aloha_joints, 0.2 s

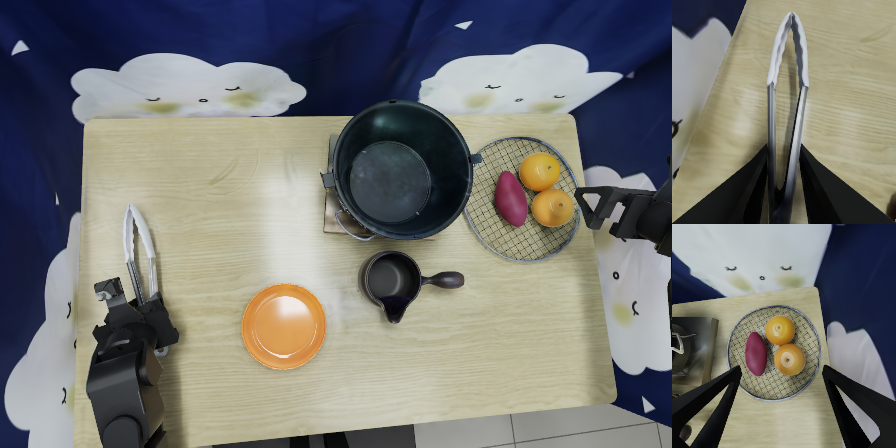R joints -3 49 -4 -91 -53 -5 62, 422 -486 172, 56 1 -83, -12 -99 -9, 92. L joints -14 -5 5 107 6 9 -59, 323 275 45, 55 10 -83, 19 -98 1, 32. Camera 334 26 733, 14 -12 -98, -9 -99 10
[-0.241, -0.091, 0.081, 1.866, 0.109, 0.149, -1.030, 0.32, -0.053, 0.851, -0.064, -1.590, -0.924, -0.095, 1.081, 0.92]

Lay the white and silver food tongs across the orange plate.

[-0.240, -0.094, 0.085, 1.901, 0.097, 0.158, -1.052, 0.15, -0.055, 0.857, -0.065, -1.599, -0.922, -0.101, 1.088, 0.93]
